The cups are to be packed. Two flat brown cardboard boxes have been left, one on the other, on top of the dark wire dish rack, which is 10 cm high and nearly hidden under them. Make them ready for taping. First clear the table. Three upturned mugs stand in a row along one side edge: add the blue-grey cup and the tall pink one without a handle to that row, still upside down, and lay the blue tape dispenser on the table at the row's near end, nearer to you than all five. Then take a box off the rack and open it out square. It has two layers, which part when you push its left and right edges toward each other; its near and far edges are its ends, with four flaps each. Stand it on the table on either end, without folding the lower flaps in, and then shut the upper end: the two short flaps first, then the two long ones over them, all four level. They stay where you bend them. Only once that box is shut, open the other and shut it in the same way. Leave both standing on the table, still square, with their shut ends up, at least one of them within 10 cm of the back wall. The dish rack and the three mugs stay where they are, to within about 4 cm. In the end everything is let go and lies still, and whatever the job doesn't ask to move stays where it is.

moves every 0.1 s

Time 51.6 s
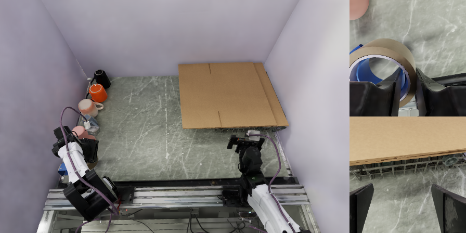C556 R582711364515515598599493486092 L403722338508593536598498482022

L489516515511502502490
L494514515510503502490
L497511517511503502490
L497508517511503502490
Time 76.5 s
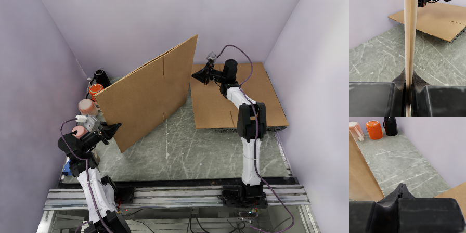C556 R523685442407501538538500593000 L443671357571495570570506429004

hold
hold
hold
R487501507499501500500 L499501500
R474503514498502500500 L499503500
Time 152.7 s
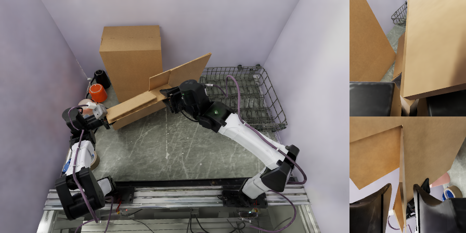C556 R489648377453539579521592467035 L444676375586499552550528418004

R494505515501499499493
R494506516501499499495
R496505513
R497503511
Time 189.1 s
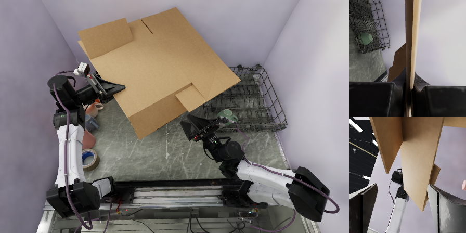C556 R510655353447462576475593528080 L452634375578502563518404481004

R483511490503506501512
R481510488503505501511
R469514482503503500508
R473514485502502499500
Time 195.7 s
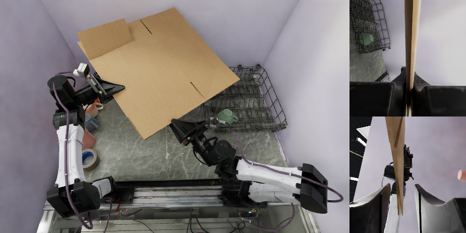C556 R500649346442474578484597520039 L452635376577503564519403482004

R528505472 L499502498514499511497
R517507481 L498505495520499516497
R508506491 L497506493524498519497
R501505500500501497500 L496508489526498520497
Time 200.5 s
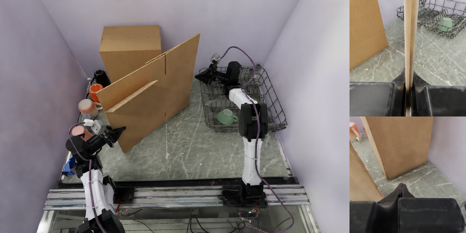C556 R527688443409501540540504591000 L445681359572495570570504429004

R492494503504497498500 L498499502
R494494502504498499500 L498499502
R496493502503498499500
R496494502503498500500
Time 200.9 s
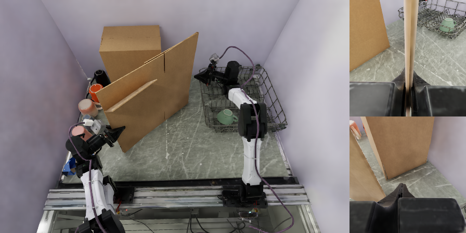C556 R526688444408502540540502592000 L445681359571495571571505429004

R496493501503498500500
R496494501503498500500
R496496500
R497497500
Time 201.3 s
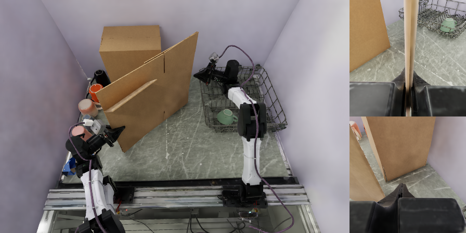C556 R525687444408501539539500592000 L445680359570495571571505430004

hold
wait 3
R488501501499501500500
R475501502499502500500
R464502506
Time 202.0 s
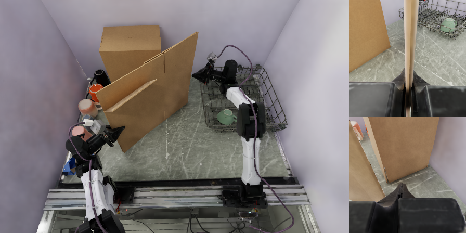C556 R521687444407501537537500593000 L445680359570495571571505430004

R459503509498502500500
R472504510498503500500
R482505512497504499500
R489504513497505499500
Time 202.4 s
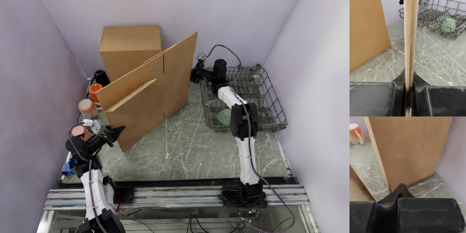C556 R510687445407501536536499593000 L444680360570495571571505430004

R488501511498503500500
R485500508
R486501506499501500500
R489501504 L502500499
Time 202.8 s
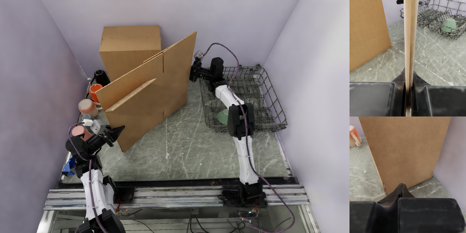C556 R507687448407501537537499593000 L444680360569495572572505431004

R491501501 L502503498
R493501499 L502506498
R494500499 L502509498
R494499499 L502510499
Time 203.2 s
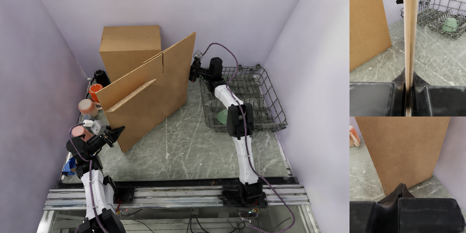C556 R507688449408501538538500592000 L444682360569495572572505431004

R495498499 L501509499
R495497499 L501509499
R496498498 L502507498
R496498498 L502506498
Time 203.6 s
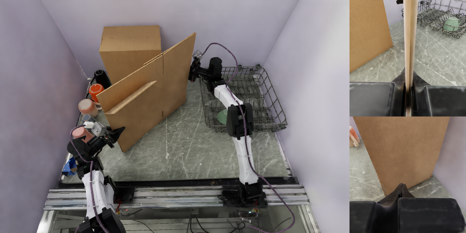C556 R506688449408501539539500592000 L444683360569494572572507431004

R497498498 L502505498498502500497
R497498498 L502505498497502500497
R497498498 L502505498497502500497
R497498498 L502505498497502500497
R498498498 L502505498497502499497
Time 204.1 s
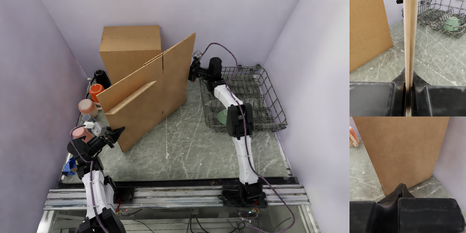C556 R506688449408501539539500592000 L444683360569494572573507432004

R498498498 L502504499497502499497
R498498498 L502504499498502499497
R498498498 L502504499498502499497
R498498498 L502503499
R498499498 L502503499
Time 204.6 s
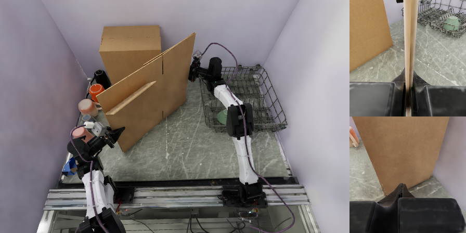C556 R506687449408501539539500592000 L444683360569494572572507431004

R498499498 L502503499
R498499498 L502502499
R498499498 L502502498
R498499498 L502501498
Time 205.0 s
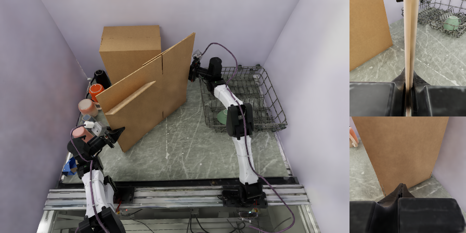C556 R506687449408501539539500592000 L444684360569495572572506431004

R498499498 L502501498
R498499498 L502501498
R498499498 L502501498
R498499498 L502501498
R499499498 L502501498
R499499498 L502501498
R499499498 L502501498
R499499498 L501501498499501500514
R499499498 L501500499499501500509
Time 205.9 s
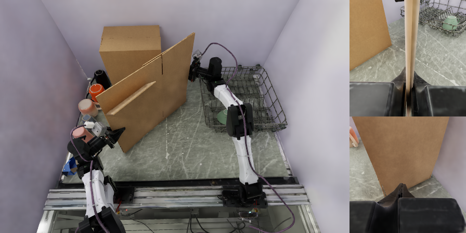C556 R505687448407501538538500593000 L445684359571495570570506429009

R499499498 L501500499499500500508
R507499505500503500500 L496498504501496500500
R514499509500505500500 L494498506501494500500
R514500509500505500500 L494498507501495500500
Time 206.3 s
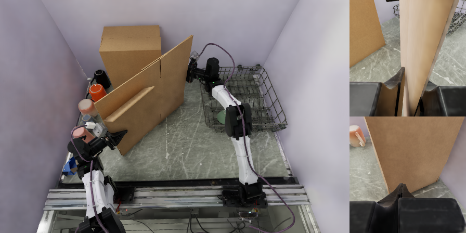C556 R502687446406501534534500594000 L446685358573496568568505427013

R513500509500505500500 L496497510499494498500
R513500508500505500500 L499496513498495497500
R510500507500504500500 L504496514498496497505
R507500505500503500500 L506496515498497498505
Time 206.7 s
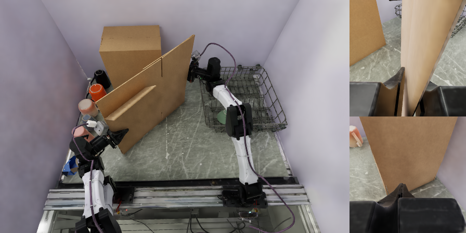C556 R504687448407501537537500593000 L447685360572496569569501428015

R503500502 L505494514500497499500
R500499500 L501491514501496500516
R496498497 L497489514502495501516
R493497495 L495488515502495501511
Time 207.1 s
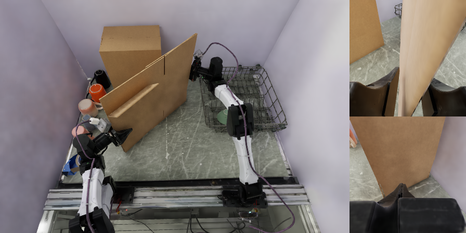C556 R507687450409501541541500591000 L449685362571496570570498429032

R491496493 L495487515503496502500
R491495492 L496488515503496502500
R489495491500496500500 L497490512503497502500
R488495490501496500500 L498491509503498502500
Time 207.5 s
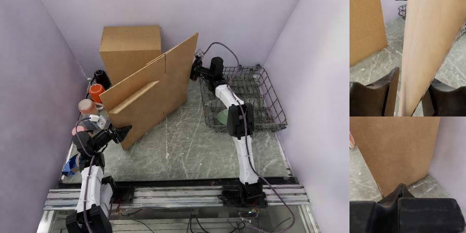C556 R509687451410501543543501590000 L448684365569496572572498431033

R486495489501495499500 L498492506503498502500
R486495489501495499500 L498492505503499502500
R486495489501495499500 L498492505503499502500
R486495489501495499500 L499492504503499502500
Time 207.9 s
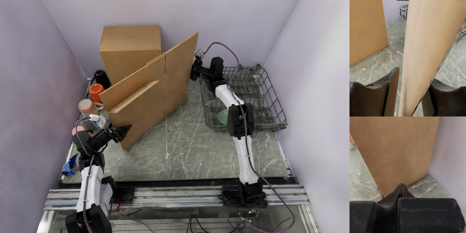C556 R509687451410501543543501590000 L448684366568496573573498431033

R487495489501495499500 L499493504503500502500
R487495489502495500500 L500494502503500502500
R487494489502495500500 L500497501
R487494490502495500500
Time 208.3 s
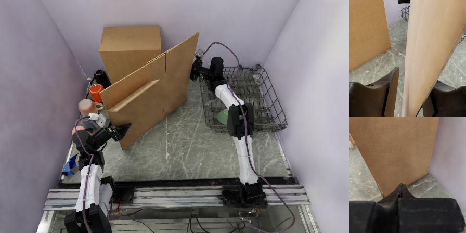C556 R509688451410502543543502590000 L448682366568495573573500432033

R487494490502495500500
R487494490502495500500
R488494490502495500500
R488494490502495500500
R488495491502495500500
R488495491502495500500
R488494491502495500500
R488494491502495500500
R488494491502495500500
R488494491502495500500
R488494491502495500500
R486492494502496500500 L497497508500499500505
R483489497502496500500 L495493516501499500505
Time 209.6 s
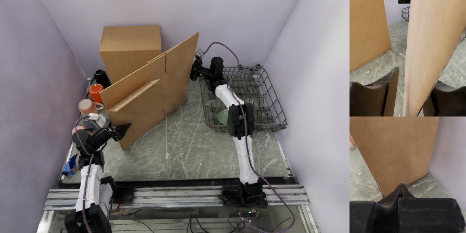C556 R509688451410502544544503590000 L448681367568495573573501432035

R483486499502497500500 L493491523500498500511
R482483500503497500500 L493494523499498500508
R484485502505498500500 L495496518500498500506
R491493505503499500500 L495496514501498500505
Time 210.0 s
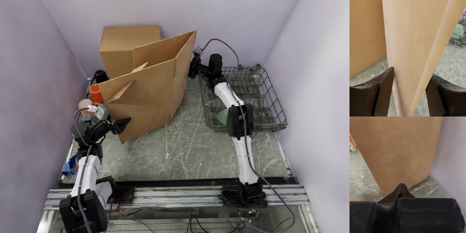C556 R507683451410503543543502590000 L446679373568496573573500432048

R490498503503498500500 L496499512500498500505
R490501503503498500500 L495499513
R492505504 L496498511501497500500
R492505505502499501500 L496499511501497500500
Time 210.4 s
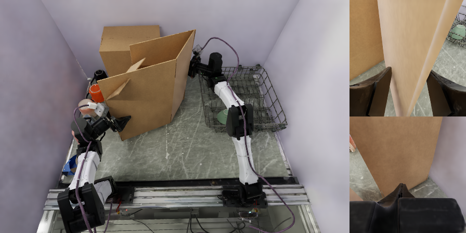C556 R506682451410503544544502590000 L445679377568496574574499432056

R491504504 L496498511502497500500
R491502504 L496498511501497500500
R491501503503498501500 L497495508502497500506
R490501501503498501500 L497495506502497500500
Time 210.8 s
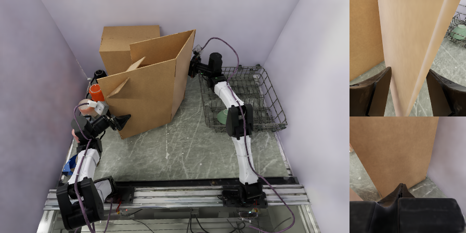C556 R507682452411503545545502589000 L444680378568497574574499432056

R489501500503497501500 L498497504502497500500
R489501500503497501500 L498497504502497500500
R489501500503497501500 L498497504502497500500
R489502500503497501500 L498497504502497500500
R489502500503497501500 L498497504502497500500
R489501500503497501500 L498497504502497500500
R489501500503497501500 L498497504502497500500
R489501500503497501500 L498497504502497500500
R489502500503497501500 L498497504502497500500
R489501500503497501500 L498497504502497500500
R489501500503497501500 L498497504502497500500
R492505508503503501500 L498500504502498500524
R496508516502509501500 L498504504502500500524
